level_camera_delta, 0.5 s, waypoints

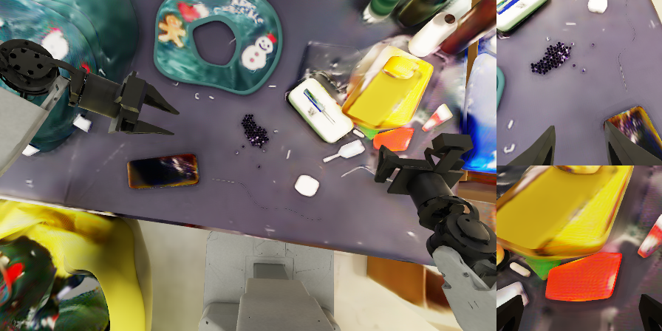R 311 518 91, 7 64 76, 100 -1 -8, 88. L -160 461 141, 74 64 -18, -23 0 -97, 40. Camera 583, -2 99 12, 100 3 0

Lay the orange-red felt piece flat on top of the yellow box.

R506528526500500500502 L500500500
